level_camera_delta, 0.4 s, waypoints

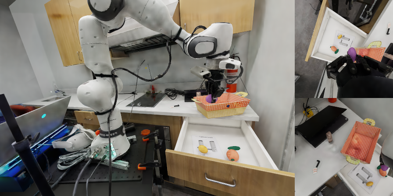R 312 223 601, -1 98 18, -3 -18 98, 21. Camera 573, -4 27 96, 99 13 0

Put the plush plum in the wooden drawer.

R485656429493490493479
